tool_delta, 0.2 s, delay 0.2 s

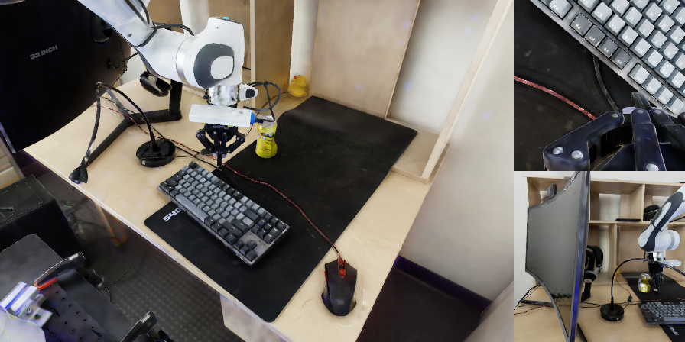R -104 552 674, -10 98 -18, -99 -9 8, 0. Camera 633, -1 66 75, 100 1 0

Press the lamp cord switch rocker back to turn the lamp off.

R417530491513485452500
